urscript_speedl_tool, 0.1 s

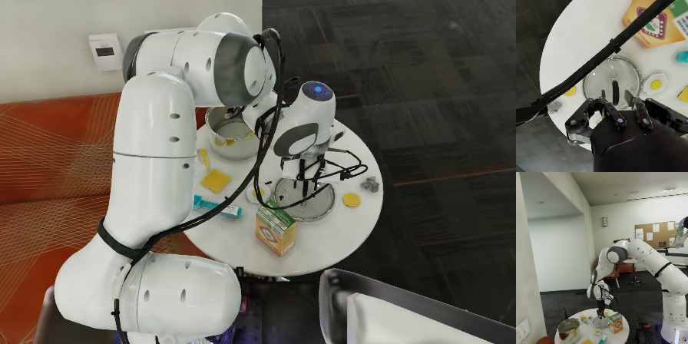R 126 1067 800, 0 100 1, -99 0 14, 49. Camera 1125, 0 78 62, 100 0 0

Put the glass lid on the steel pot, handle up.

speedl(in_tool([0.004, 0.004, -0.004, 0.00, 0.00, 0.00]), a=5)
rq_move(111)
